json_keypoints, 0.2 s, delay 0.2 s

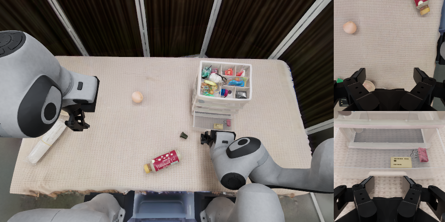R 338 -230 29, 63 -5 -77, -7 -100 0, 54. L 332 246 309, 1 0 -100, -100 -1 -1, 85. Camera 131 -19 860, 36 1 -93, 2 -100 -1
{"right": {"points": [262.6, -224.5, 121.8, 341.0, -193.5, 28.8, 335.9, -266.9, 29.1]}, "left": {"points": [330.3, 246.3, 428.7, 279.6, 245.7, 308.0, 384.5, 246.7, 309.5]}}

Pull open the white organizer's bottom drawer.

{"right": {"points": [263.7, -224.0, 121.8, 340.9, -198.4, 28.2, 336.5, -260.8, 28.4]}}
